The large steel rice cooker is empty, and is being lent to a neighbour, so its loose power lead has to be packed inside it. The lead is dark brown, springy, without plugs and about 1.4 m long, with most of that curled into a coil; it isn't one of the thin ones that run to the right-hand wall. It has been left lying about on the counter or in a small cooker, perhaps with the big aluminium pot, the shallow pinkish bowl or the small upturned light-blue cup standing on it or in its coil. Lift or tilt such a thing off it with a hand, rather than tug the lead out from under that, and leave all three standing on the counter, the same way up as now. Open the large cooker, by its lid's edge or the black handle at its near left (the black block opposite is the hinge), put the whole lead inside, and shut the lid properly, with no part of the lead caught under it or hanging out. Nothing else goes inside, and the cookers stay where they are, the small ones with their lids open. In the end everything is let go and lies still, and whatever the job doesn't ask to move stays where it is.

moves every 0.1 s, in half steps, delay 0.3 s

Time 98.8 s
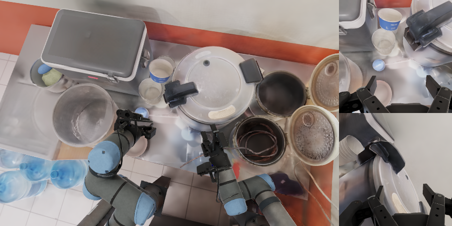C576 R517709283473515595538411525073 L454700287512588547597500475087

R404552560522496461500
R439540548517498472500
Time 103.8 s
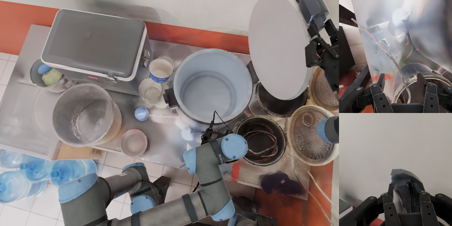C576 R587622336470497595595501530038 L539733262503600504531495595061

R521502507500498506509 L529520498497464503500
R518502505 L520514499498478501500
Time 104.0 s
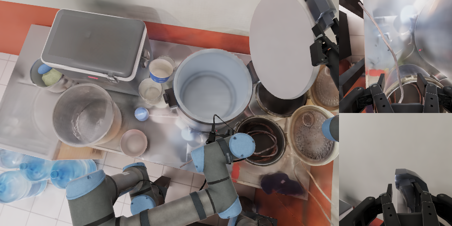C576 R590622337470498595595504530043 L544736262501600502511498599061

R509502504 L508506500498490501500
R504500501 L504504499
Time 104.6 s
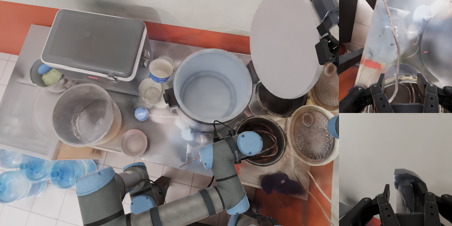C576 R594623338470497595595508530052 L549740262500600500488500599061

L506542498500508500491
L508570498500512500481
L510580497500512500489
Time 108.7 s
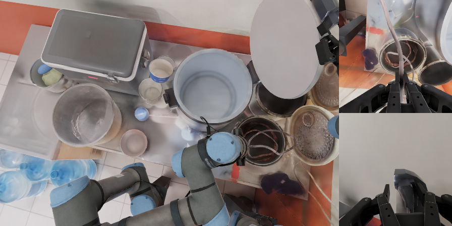C576 R594623338470497595595508530052 L553696260543590505496497600009

L466344489507492467492
L459346488507486467492
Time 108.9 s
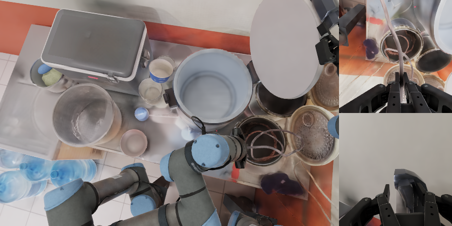C576 R594623338470497595595508530052 L551682259552585507496495600009

L458346489508482469492
L456346489506478469492
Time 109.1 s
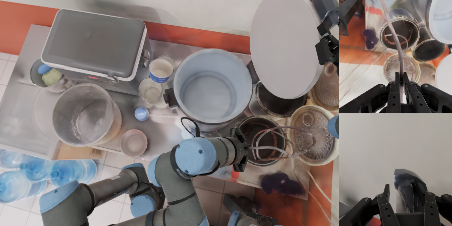C576 R594623338470497595595508530052 L548668258561579509493493600009

L456346489506478469492
L449350497506472469492
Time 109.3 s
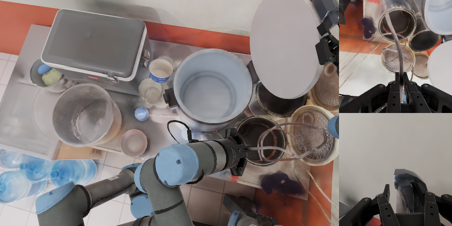C576 R594623338470497595595508530052 L544654257568572514488492599009

L443354505505466467492
L435392535500450471492
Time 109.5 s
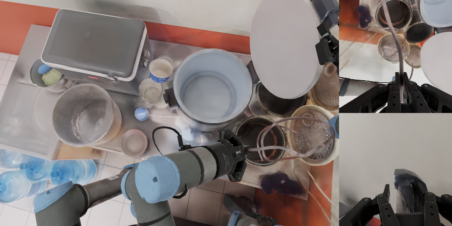C576 R594623338470497595595508530052 L540640256573565520480492598009

L431426559496442472492
L431462579493434475492
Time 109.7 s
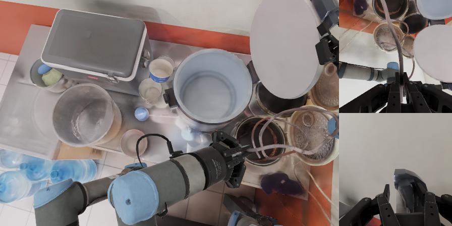C576 R594623338470497595595508530052 L536626256577557529471492595009

L432474585494436477492
L440492606495434481492
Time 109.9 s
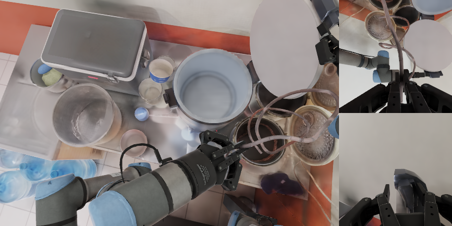C576 R594623338470497595595508530052 L530617260576550541455496589009

L447502623496434485492
L462516627499444488492
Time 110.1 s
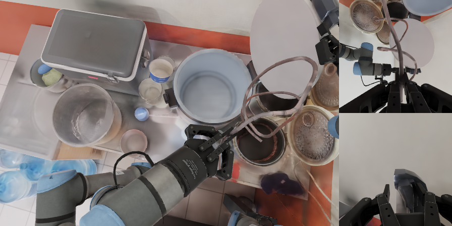C576 R594623338470497595595508530052 L523613267570545555437502578009

L474522617502454493492
L486520583503470497492
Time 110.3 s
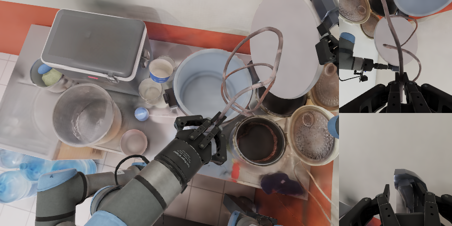C576 R594623338470497595595508530052 L518612277560542568423507563009

L491512557502480499492
L496506524499492498492
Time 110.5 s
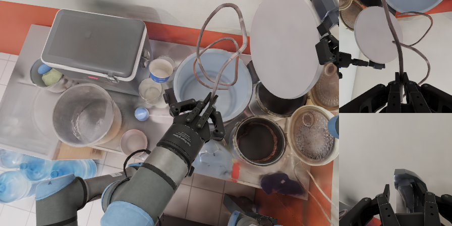C576 R594623338470497595595508530052 L515614288548540578413511548008

L499502511
hold
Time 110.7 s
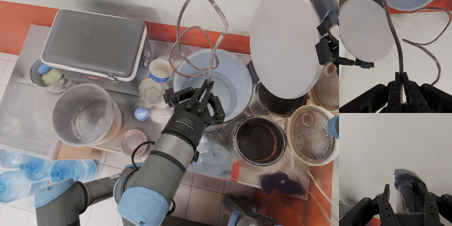C576 R594623338470497595595508530052 L513616296541539582409511540008

hold
hold
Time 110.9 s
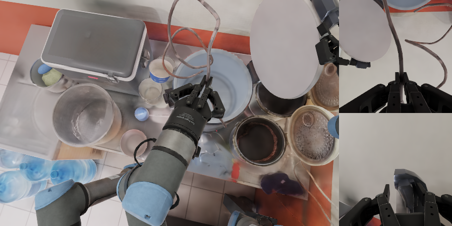C576 R594623338470497595595508530052 L513616298539539583408511538008

hold
hold
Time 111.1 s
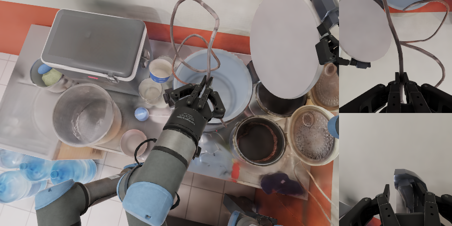C576 R594623338470497595595508530052 L513616298539539583408511538008

hold
hold
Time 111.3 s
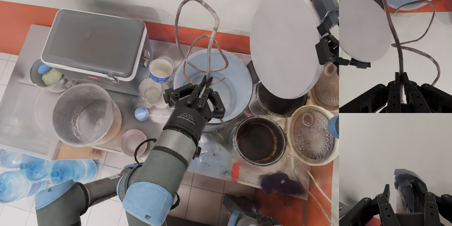C576 R594623338470497595595508530052 L513616298539539583408511538008

hold
hold
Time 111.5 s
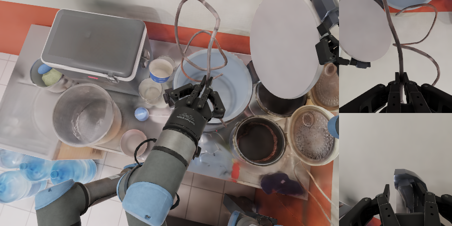C576 R594623338470497595595508530052 L513616298539539583408511538008

hold
hold
